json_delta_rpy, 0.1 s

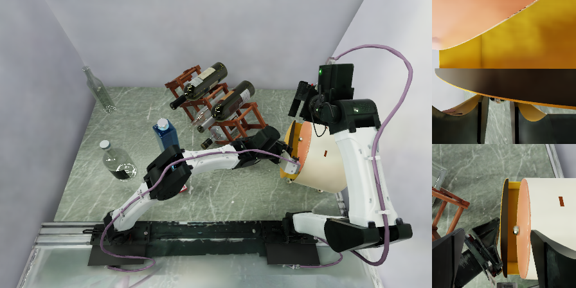R 305 -314 337, 73 -21 -65, -30 -95 -2, 73. L 300 -298 137, 26 -87 -41, -59 19 -78, 21. Camera -126 -3 854, 52 -4 -85, -1 -100 4

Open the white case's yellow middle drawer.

{"right": {"grip": 0.85}, "left": {"position": {"x": -1.2, "y": 1.0, "z": -2.2}, "rotation": {"roll": 0.2, "pitch": 0.2, "yaw": 0.0}, "grip": 0.05}}
